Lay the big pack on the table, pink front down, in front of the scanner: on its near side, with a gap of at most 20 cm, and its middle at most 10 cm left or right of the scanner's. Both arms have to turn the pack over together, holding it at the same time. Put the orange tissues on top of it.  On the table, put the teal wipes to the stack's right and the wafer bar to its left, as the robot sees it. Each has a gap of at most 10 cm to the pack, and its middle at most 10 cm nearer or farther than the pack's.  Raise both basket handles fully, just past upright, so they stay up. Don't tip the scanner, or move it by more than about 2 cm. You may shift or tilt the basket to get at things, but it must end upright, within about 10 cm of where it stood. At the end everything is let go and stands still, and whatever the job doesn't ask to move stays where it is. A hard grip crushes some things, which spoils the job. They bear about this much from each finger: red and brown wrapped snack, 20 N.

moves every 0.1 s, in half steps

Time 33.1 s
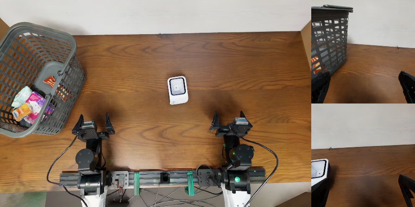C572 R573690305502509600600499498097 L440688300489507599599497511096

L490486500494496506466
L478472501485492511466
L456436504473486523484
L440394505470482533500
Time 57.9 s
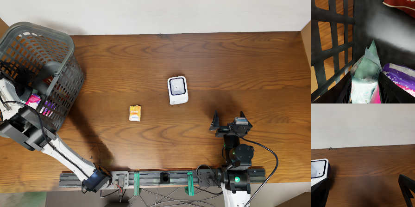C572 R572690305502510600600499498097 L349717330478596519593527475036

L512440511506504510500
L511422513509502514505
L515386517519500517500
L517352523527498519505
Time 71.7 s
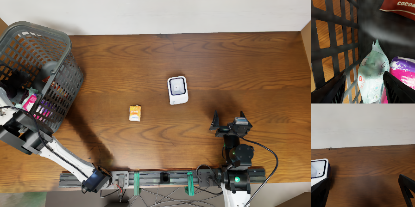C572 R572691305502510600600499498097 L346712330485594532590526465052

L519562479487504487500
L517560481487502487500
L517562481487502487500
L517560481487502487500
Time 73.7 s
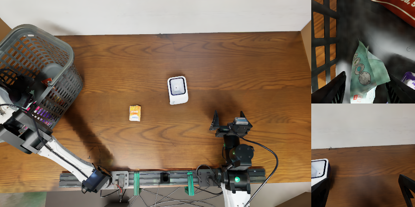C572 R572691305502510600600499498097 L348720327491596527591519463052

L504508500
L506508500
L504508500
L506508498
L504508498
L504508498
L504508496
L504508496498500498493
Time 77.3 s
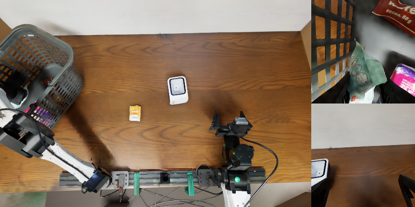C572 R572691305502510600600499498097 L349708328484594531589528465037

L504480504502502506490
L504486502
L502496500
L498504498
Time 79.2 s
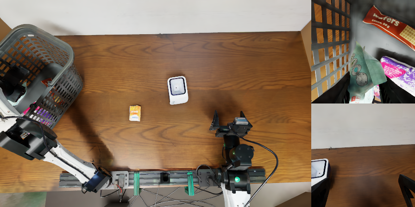C572 R572691305502510600600499498097 L358692327486594532586528458037

L593350526529546513490
L601362523529550513490
L609380517526550511490
L618404513522552509490
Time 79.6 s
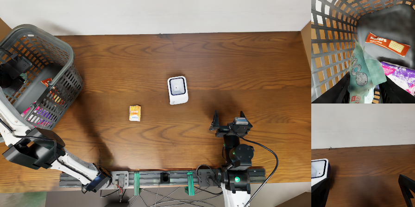C572 R572691305502510600600499498097 L372669330486586549571543445036

L620418513520554509490
L624424510522554511490
L626424508522554511490
L630426506524552511490
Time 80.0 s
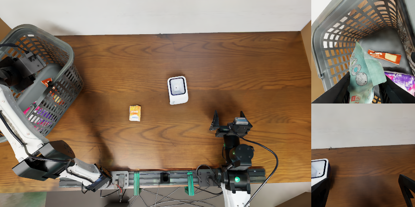C572 R572691305502510600600499498097 L390657331493580560552554434036

L632430508526552509490
L638444502522550505490
L642454500520548501490
L648472495518542493490
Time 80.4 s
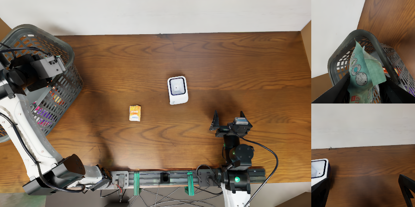C572 R572691305502510600600499498097 L409648331504573568534563430036

L651484491515538485490
L649504485507526472490
L645516483502518460490
L639532478490506448490
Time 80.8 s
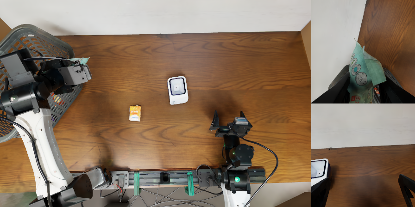C572 R572691305502510600600499498097 L436648328523567570526565429036

L633542474483500441490
L627548474475494437490
L623552472469490435490
L619556471463486434490
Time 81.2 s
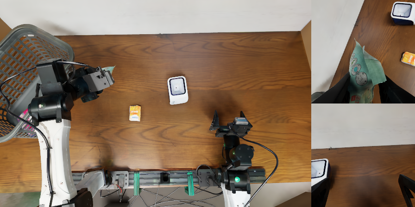C572 R572691305502510600600499498097 L454655325539565565539552424036

L616558469459486434490
L612562469453484436490
L610562467449482438490
L608564465443482441490
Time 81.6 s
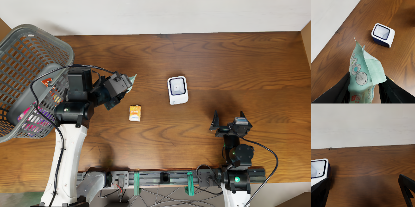C572 R572691305502510600600499498097 L475668320556563554555521419036

L606564465440482443490
L604566465438480447490
L604568463434480451490
L602572461430480455490
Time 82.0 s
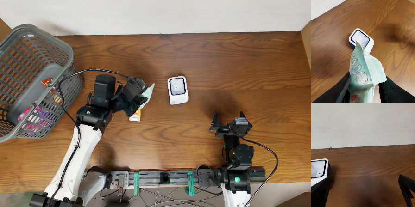C572 R572691305502510600600499498097 L492678315567560543561487422036

L602576465428478459490
L600586462424478465490
L600586462421476468490
L600586462421474472490
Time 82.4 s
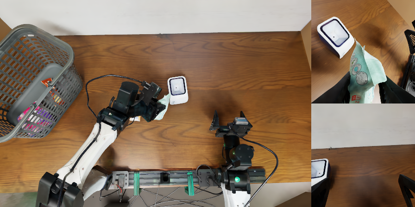C572 R572691305502510600600499498097 L509689309576558530561454435036

L600586464423474477490
L598590464425470483490
L596592466427468487490
L598590468430464491490
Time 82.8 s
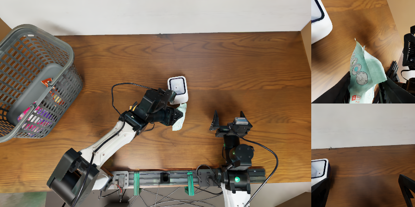C572 R572691305502510600600499498097 L527701304580556519559431459036

L599590470434460493490
L603588473440456495490
L605584479446454498490
L603566491460454498490
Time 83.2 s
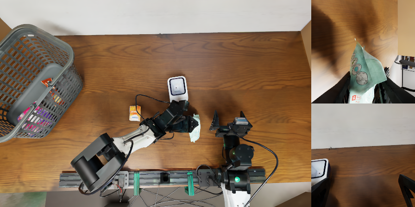C572 R572691305502510600600499498097 L545715296579559516561422487036

L606538507474456495490
L577528521486464493490
L545536526492474496490
L515548525494482500490
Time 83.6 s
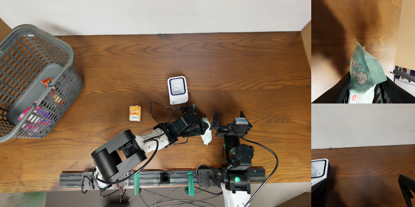C572 R572691305502510600600499498097 L555720296578558522560420501036

L507548518496488502490
L506534510498494502490
L502526506496496504490
L502520504
